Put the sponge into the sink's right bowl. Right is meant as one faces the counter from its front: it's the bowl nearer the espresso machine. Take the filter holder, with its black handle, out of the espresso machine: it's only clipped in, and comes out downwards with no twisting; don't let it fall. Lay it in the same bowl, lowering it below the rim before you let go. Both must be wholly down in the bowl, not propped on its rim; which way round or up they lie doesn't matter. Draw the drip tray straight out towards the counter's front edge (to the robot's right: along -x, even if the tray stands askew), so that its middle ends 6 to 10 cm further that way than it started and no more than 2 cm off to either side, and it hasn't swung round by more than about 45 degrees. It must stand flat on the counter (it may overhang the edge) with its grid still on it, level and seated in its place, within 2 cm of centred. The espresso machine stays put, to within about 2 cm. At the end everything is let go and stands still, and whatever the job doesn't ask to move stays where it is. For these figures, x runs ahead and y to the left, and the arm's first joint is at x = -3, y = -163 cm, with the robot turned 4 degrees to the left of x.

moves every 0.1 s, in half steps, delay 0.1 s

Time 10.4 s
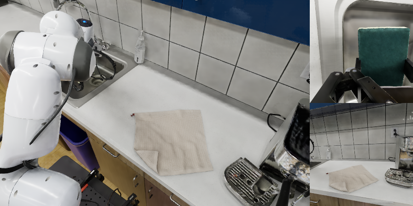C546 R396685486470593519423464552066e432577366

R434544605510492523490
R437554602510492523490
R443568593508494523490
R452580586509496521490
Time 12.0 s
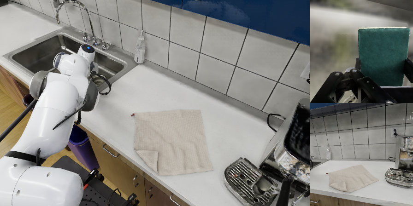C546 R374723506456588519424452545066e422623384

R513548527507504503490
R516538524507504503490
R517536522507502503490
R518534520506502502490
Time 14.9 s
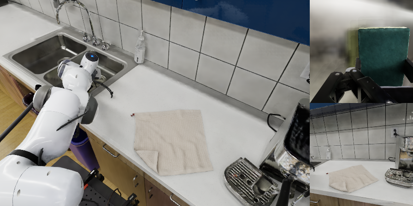C546 R375735510454586523426449544066e419639383

hold
hold
hold
hold
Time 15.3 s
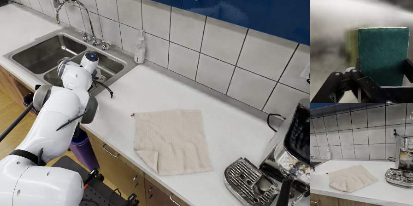C546 R375735510454586523426449544066e419638383

hold
hold
R501502503500502500523
R501502503500502500523
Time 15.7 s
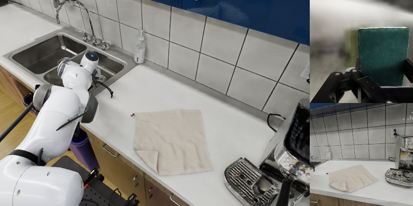C546 R375734509454586523426449544066e419638384

R501502503500502500523
R501502503500502500515
R501502503500502500506
hold
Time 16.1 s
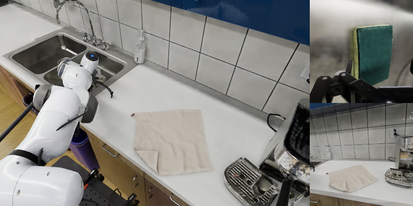C546 R375734509454586523426449544088e419638384

hold
hold
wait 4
R503484503
R506466502
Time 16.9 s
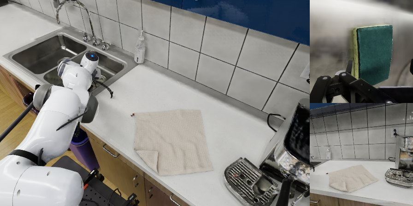C546 R375734509454586523426449544088e419637384

R511422500
R516384493
R518356483
R519342475
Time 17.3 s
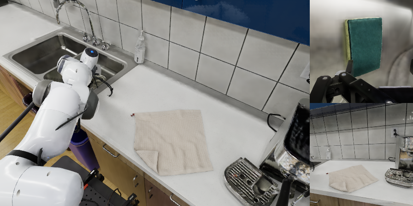C546 R377725512455585526427448544088e421631384

R519342464494496500460
R517348457492494499460
R512368453492494499460
R510384454492494499460
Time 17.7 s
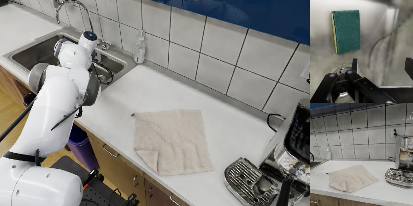C546 R380701514455585527427447544071e425614383

R505414457492494499460
R501436460492496499460
R497464464493496501460
R494482467493496501464
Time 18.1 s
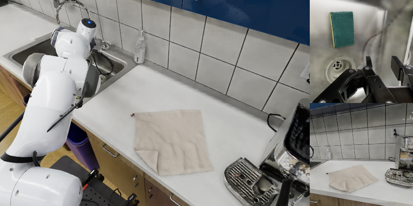C546 R382688512455586526427448544032e427603380

R492494471495496502474
R493496474496496500484
R493494475496496500493
R492492477
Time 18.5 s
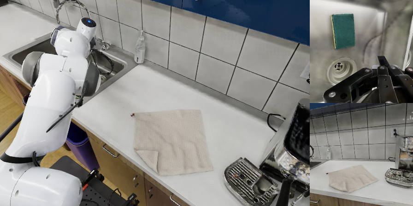C546 R382687511455586525427449545000e428602380

R494490483
R497492486
R499496491
R501500496
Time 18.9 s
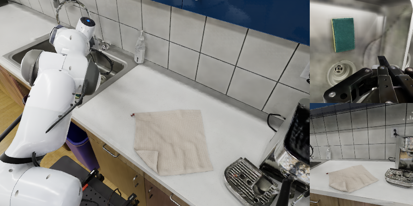C546 R381686509454586524427449544000e429600379

hold
R501504503
R501504503
R500502504
R500502504
R500502504
R500502504
R500502504
R500502504
R513504505501502498500e504504501
R552510504498508495500e513500499
R611520502493520486500e528492494
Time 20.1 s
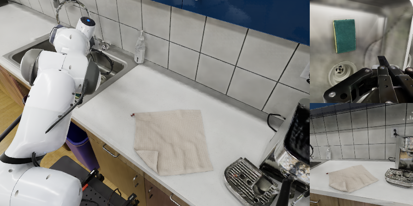C546 R382686508455586523426449545000e430599379

R685530495487534478500e546484486
R755538478482546469500e563472478
R813538451477558465500e576458466
R736524451481544473500e555458470
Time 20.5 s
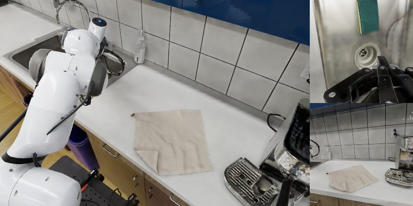C546 R403690509464590525429456556000e435599378

R761516424480552470500e560448459
R797514393478564463500e563440450
R729508407482552469500e545446458
R776504372481562467500e554440446
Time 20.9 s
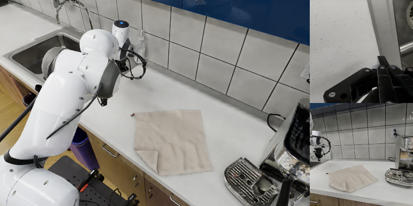C546 R453696500488597522445475580000e447595373

R682496403486544475500e532452459
R741494358484558470500e543446446
R793490303483572463500e552438430
R731488334484558470500e538446442
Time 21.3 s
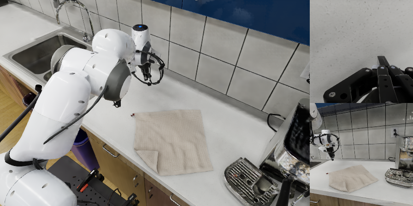C546 R492697483507599515467488594000e456590366

R756482288485566468500e546442428
R654482353492546477500e523454449
R686476301488558471500e525448437
R711468251487568467500e528444425
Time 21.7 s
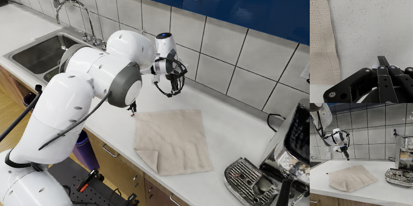C546 R531697455524597502497499600000e464584357

R661470298490554472500e518452438
R665464262490556472500e520450428
R651460244490560470500e515448424
R599466309493546475500e505456444
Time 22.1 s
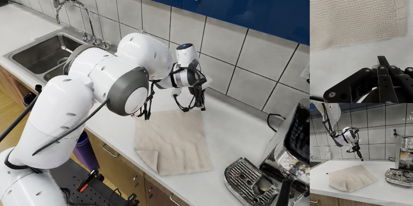C546 R561694420536592486528504596000e470580348

R592466293493546475500e502456441
R576464296494544476500e500458442
R569464293493544474500e497460443
R552466318496538479500e495464448
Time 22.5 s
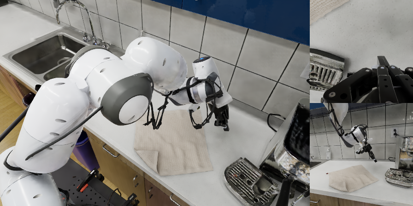C546 R579690386541586471552504585000e472575339

R529472376498526484500e492470462
R506480442500512489500e489478480
R492486488503504493500
R487490510
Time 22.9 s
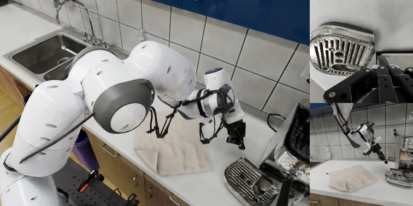C546 R586687365542583463564503577000e473572333

R488492513
R490492513
R493492512
R494492510
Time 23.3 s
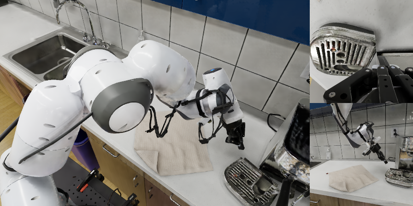C546 R585687365542583463565501576000e473572333

R495494507
R499496502
hold
hold
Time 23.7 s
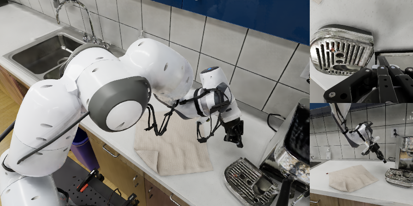C546 R584686367544582464564500577000e472571333

R503502497
R503502497
hold
hold
hold
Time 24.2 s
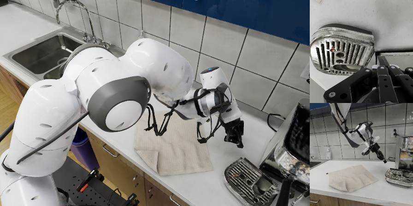C546 R584686366544582464564500577000e472571333

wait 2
R504504501
R509506499
R529522492501506503500
R551536486502510505500
R568550482504512506500
R577562481505514509500
R569566483505512509500
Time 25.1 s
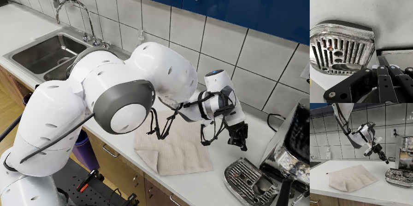C546 R588687364543582463566499575000e474573333

R560566485505510509500
R546560488505506509500
R536554491503504508500
R528548494504502506500
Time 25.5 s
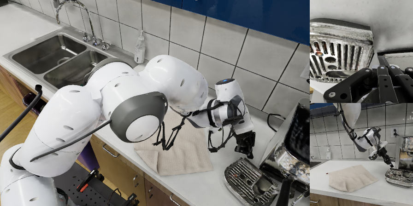C546 R596695359540583462570500572000e481580334

R524544494504500506500
R515538491504500506500
R508532486504500506500
R499522480504500506500
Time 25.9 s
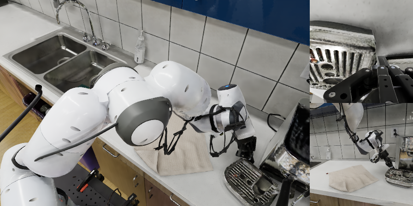C546 R598701357539583461570500571000e483584334

R492516477505500504500
R485512472504500506500
R478508469504500506500
R479502466
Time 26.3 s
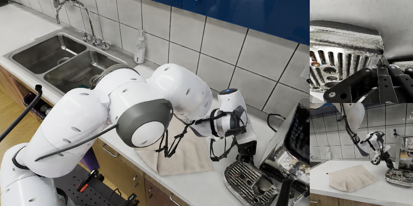C546 R597704354539584462570500571000e484584333

R483496463
R489494459
R492494456
R492496451
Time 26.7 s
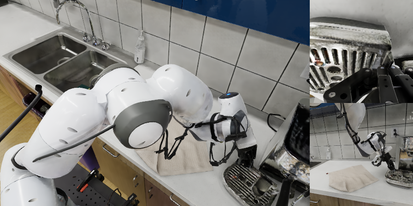C546 R596704350538585462571499571000e483583332

R490498451
R480498447
R472498446
R473496459
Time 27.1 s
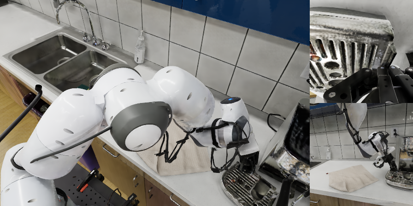C546 R596704343538585463571499570000e483581329

R470494462
R468494468
R470494468
R473494472
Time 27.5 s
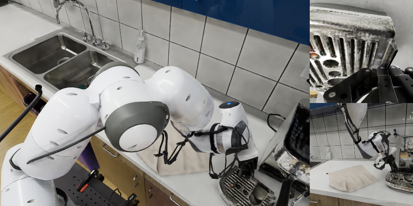C546 R593704339538585463570500571000e482579328

R476494473
R478496474
R478496474
R480496475
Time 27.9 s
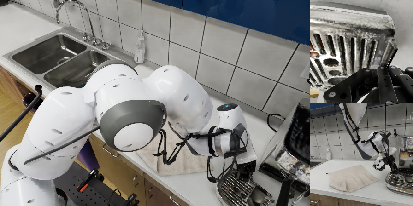C546 R591704336538585463570501572000e481576327

R481496477
R485496483
R488496487
R491496490
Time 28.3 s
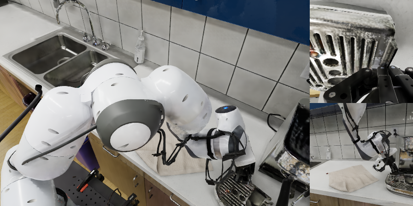C546 R589704334537585463570501572000e480575326

R493496491
R495496491
R495496491
R495496491
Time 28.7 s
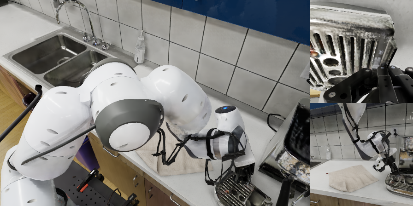C546 R588704334537585463570501571000e480575326

R495498496
hold
R499500504
R500500504
